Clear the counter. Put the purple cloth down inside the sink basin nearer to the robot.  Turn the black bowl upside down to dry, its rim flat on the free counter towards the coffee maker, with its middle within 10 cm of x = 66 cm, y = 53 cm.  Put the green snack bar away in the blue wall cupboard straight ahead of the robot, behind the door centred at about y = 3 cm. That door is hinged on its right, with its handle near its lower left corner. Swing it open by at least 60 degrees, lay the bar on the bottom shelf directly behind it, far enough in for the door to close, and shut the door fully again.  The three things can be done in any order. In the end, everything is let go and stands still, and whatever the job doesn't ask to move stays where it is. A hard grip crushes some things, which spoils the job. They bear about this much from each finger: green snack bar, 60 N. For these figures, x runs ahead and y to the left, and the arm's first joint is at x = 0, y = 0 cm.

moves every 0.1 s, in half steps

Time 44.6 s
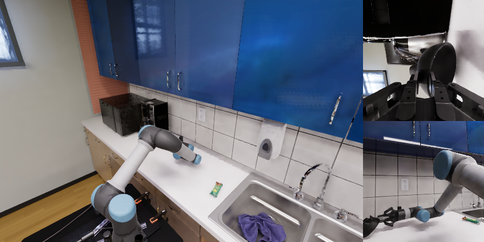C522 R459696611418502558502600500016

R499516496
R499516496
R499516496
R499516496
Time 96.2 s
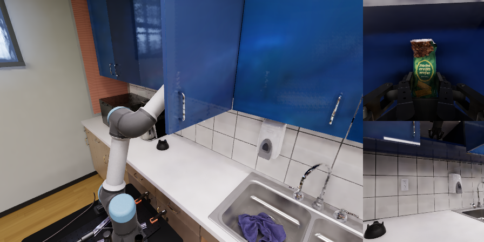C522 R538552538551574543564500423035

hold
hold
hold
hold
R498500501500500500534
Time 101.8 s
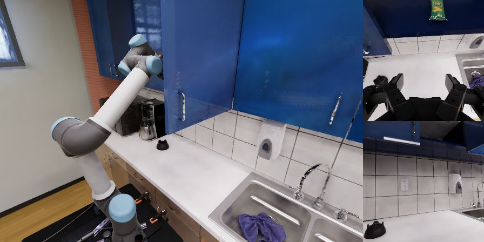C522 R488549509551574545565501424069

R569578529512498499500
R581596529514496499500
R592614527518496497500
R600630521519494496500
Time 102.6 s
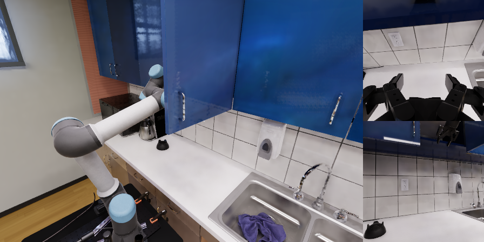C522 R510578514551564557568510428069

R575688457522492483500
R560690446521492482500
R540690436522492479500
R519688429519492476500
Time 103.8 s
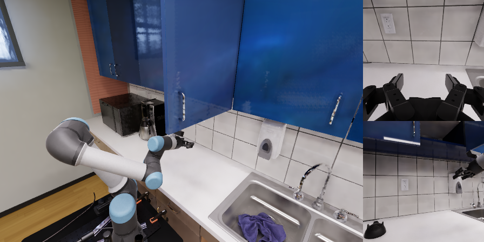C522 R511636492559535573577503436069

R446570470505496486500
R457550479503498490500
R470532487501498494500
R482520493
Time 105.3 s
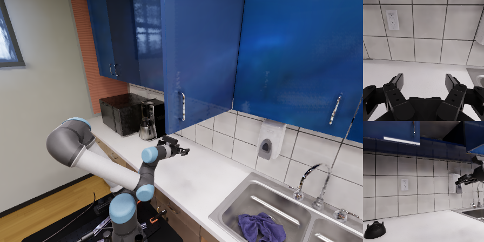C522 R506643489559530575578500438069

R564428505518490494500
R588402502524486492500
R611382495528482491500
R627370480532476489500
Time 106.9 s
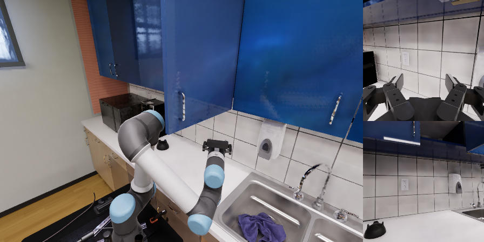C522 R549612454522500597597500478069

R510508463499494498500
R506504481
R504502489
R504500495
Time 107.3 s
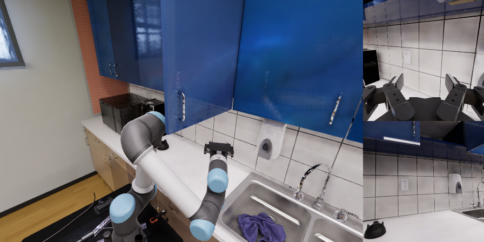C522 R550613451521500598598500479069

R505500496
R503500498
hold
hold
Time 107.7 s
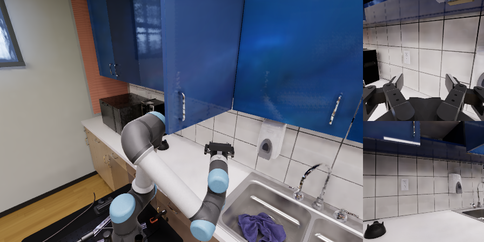C522 R550613451521500598598500479069

hold
R502488493500498500500
R504456472500494500500
R504410445500486500500
R498356414500480500500
R486308391500472500500
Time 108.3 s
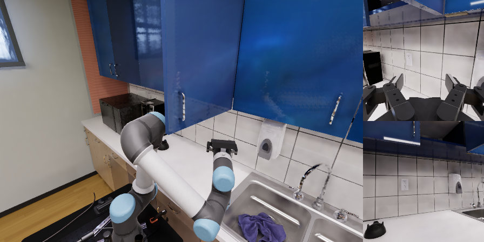C522 R551604445516500599599500484069

R467274378500470500500
R467318405500476500500
R453316410500476500500
R447332425500478500500
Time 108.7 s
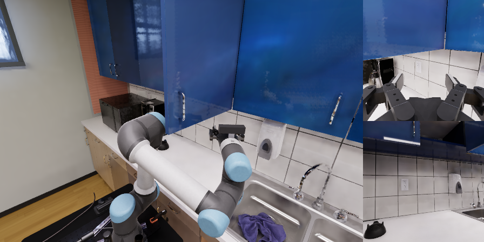C522 R548581432505500600600500495069

R450358440500482500500
R462398459500488500500
R472436476500492500500
R484464489
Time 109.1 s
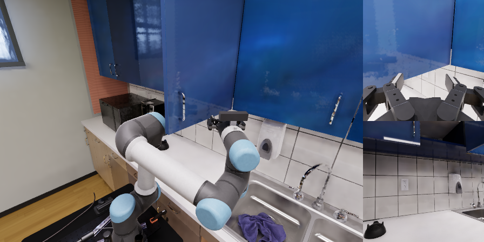C522 R543568425499500600600500501069

R490482497
R494490499
R496494501
R497496502
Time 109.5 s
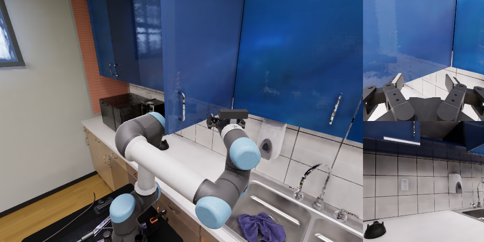C522 R543566425498500600600500502069

R497498502
hold
hold
hold
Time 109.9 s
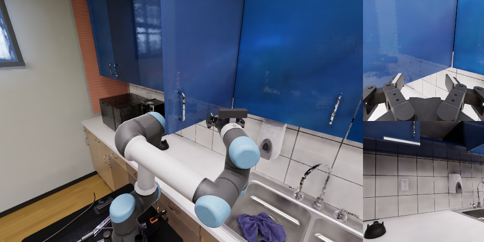C522 R542566425498500600600500502069

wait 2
R493502508
R485502516
R476502525
R471500531
R473500530
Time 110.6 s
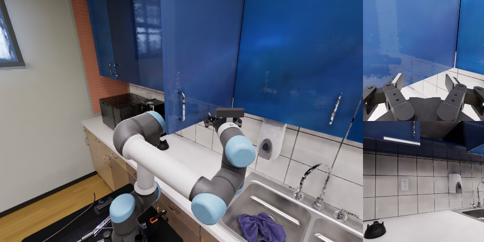C522 R540566428498500600600500502069

R474500529
R479500525
R479500523500502500500
R478500524500504500500
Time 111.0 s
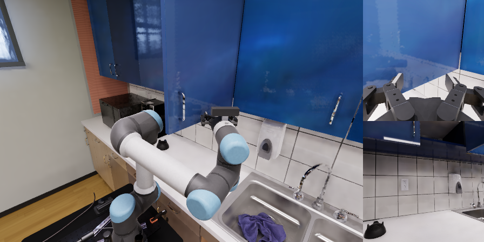C522 R537566431498500600600500502069

R476500525500508500500
R474500529500510500500
R473502530500512500500
R472502533500512500500
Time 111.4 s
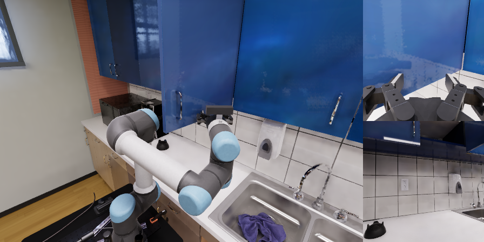C522 R534566434502500600600500498069

R472502536500512500500
R470500537500512500500
R472500536500512500500
R473500537500514500500
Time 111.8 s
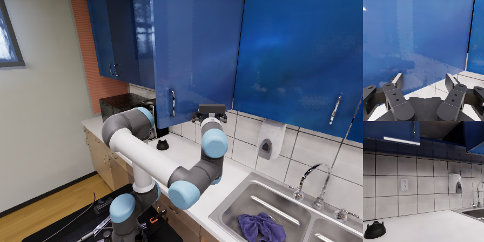C522 R530566438507500600600500493069

R473500537500514500500
R474500539500514500500
R476500538500512500500
R477500539500512500500
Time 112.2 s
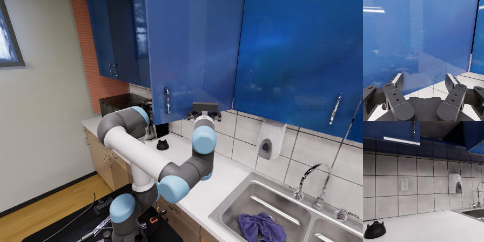C522 R527566443512500599599500488069

R478500541500512500500
R479500543500514500500
R481500541500512500500
R482502543500514500500
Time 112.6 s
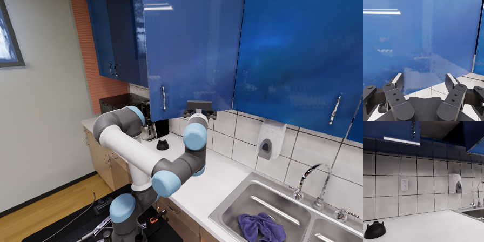C522 R524566448518500598598500482069

R482502543500512500500
R483502545500512500500
R485500544500512500500
R486500545501512502500
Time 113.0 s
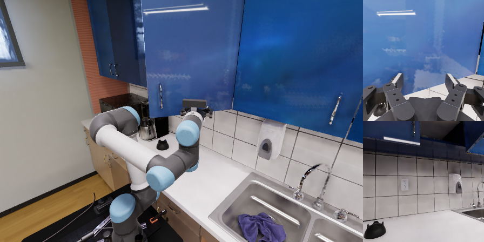C522 R522566453523500597597499477069

R487500547501512502500
R487500547501514502500
R489500546500512500500
R491500544500512500500
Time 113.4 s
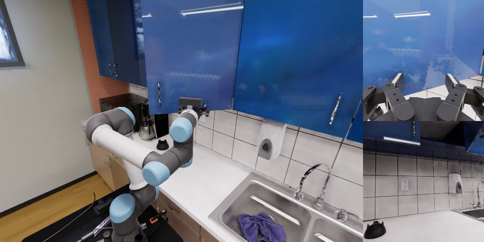C522 R521566458528500596596500472069

R492500546500512500500
R493502548500512500500
R495502546500512500500
R495502546500512500500
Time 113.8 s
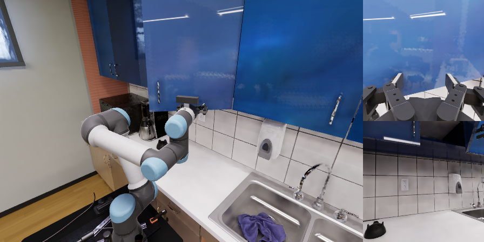C522 R520566464533500594594499467069

R497500547501514502500
R499500548501514502500
R499500546501512502500
R500500547500512500500
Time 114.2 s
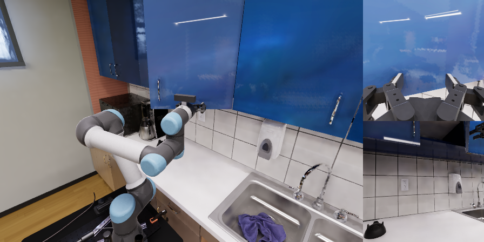C522 R520565470539500592592500461069

R502502546500512500500
R503502548500512500500
R503502545500512500500
R505502546500512500500
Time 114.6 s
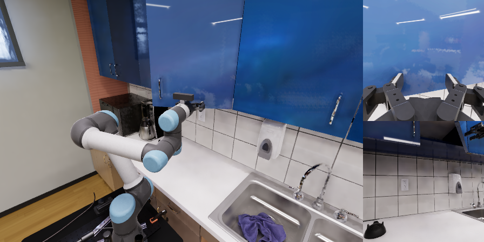C522 R520566475543500590590499457069

R507500547500512500500
R507500547501514502500
R509500546501512502500
R509500546501512502500
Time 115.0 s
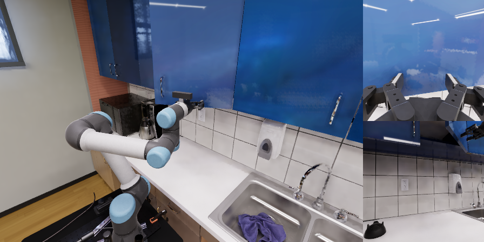C522 R521566481548500588588500452069

R512500546500512500500
R513500548500512500500
R513500545500512500500
R515500544500512500500
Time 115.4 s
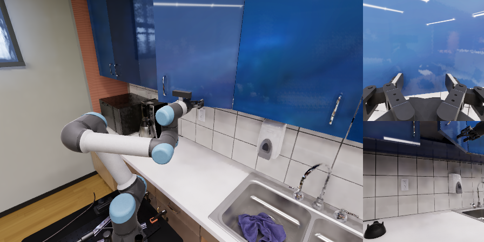C522 R522566486553500585585500447069

R518500544500514500500
R518498544500514500500
R519498543500512500500
R521498542500512500500
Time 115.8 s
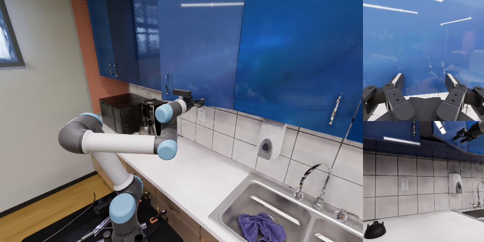C522 R524566491557500582582500443069

R522498543500512500500
R524498542500512500500
R523498541500512500500
R523498538500512500500
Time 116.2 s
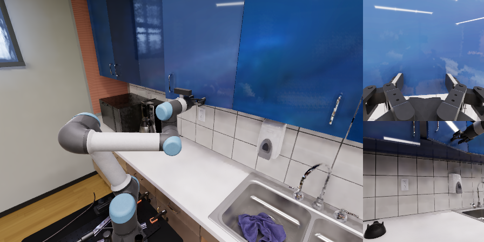C522 R527566496561500579579500439069

R523498535500510500500
R521498532500510500500
R520498530500508500500
R519498526500508500500
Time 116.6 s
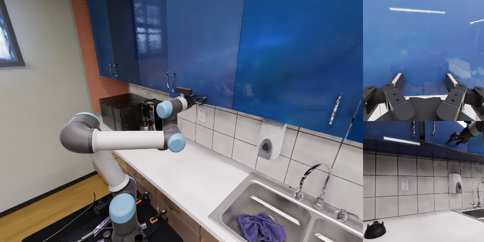C522 R529566500565500576576500435069

R518498524500508500500
R514498519500506500500
R513498518
R512498516500504500500
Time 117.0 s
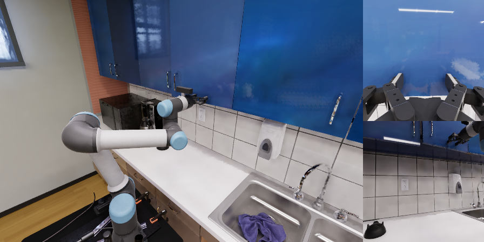C522 R531566502567500574574500433069

R512500516500504500500
R511500514
R511500514499504498500
R510498513
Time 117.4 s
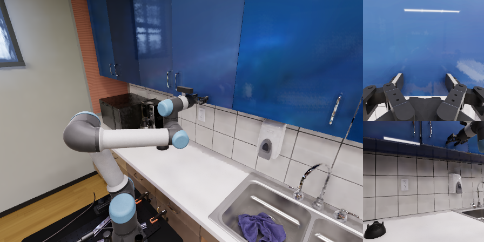C522 R532566503568500573573500432069

R511498512500504500500
R510498510
R507498510
R507498510
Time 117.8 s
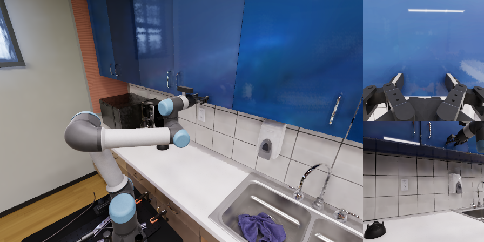C522 R533566504569500572572500431069

R506498508
R506498508500502500500
R509498508
R509498508
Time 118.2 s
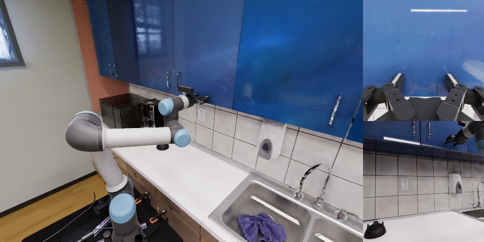C522 R533566505570500572572500430069

R509498508
R507500510
R507500510
R507500510500502500500
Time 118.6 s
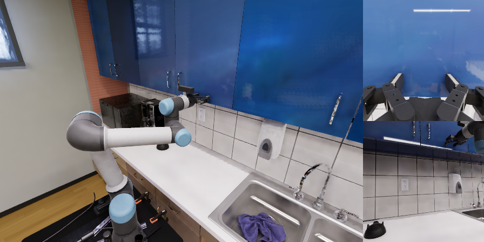C522 R534566506570500571571500430070

R506500508
R505500506
R504500505
R502500503
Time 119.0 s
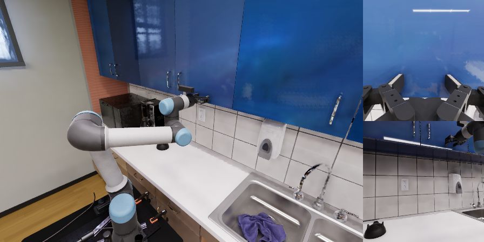C522 R535566506571500571571500429070

R502500503
R502500503
R502500503
R502500503
R502500503
R502500503
R502500503
R502500503
R502500503
R502500503
R469492498
R395478486
R326472470
R308474463
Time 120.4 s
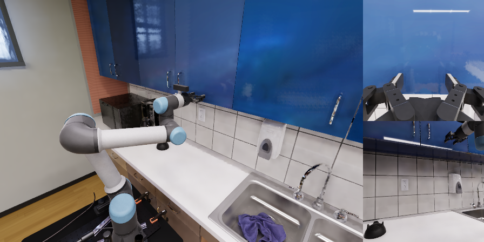C522 R525563505571500571571500429069

R345484468
R396492477
R443498487
R474502495
